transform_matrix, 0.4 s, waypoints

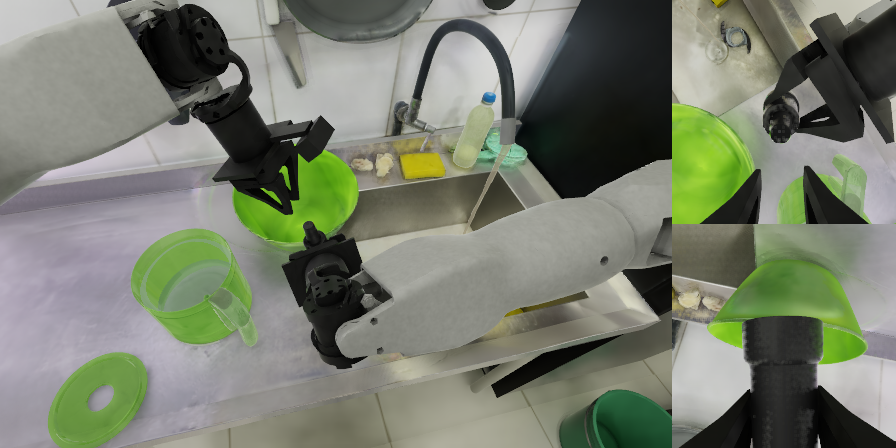R 461 9 205, 79 -2 -62, -12 98 -18, 37. L 486 46 309, -22 -36 -91, -86 51 0, 26. Base. Head -12 52. Camera 172 47 652, 60 -13 -79, -20 -98 1
right matrix: -0.604 -0.116 0.788 0.461 -0.215 0.976 -0.022 0.009 -0.767 -0.183 -0.615 0.205; gripper: 0.037
left matrix: -0.458 -0.863 -0.215 0.486 -0.783 0.506 -0.363 0.046 0.422 0.003 -0.907 0.309; gripper: 0.026
base: 0.000 0.000 0.000
head: -0.210 0.907

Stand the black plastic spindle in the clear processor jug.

right matrix: -0.605 -0.116 0.788 0.461 -0.215 0.976 -0.021 0.009 -0.767 -0.182 -0.616 0.205; gripper: 0.033
left matrix: -0.448 -0.864 -0.228 0.481 -0.788 0.502 -0.357 0.042 0.423 0.020 -0.906 0.292; gripper: 0.025
head: -0.212 0.907
